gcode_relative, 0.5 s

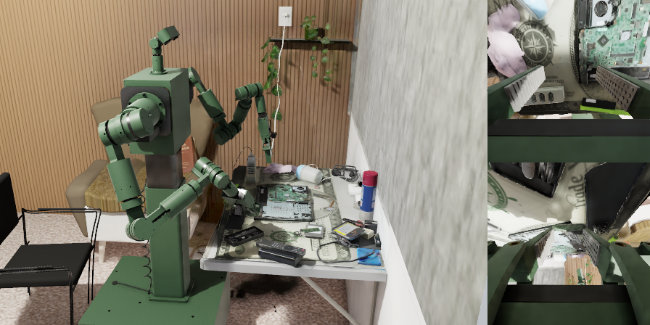R 376 -126 65, 23 71 -66, -95 31 1, 48. L 428 294 134, 17 0 -98, -1 -100 0, 81. Camera 516 -1776 874, -10 93 -34, 99 10 0

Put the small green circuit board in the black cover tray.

T1 G91 G1 X-33.1 Y-10.7 Z-4.0 A-0.3 B-0.3 C7.3 S41.9
T2 G91 G1 X0.0 Y0.0 Z0.0 A0.0 B0.0 C0.0 S83.1
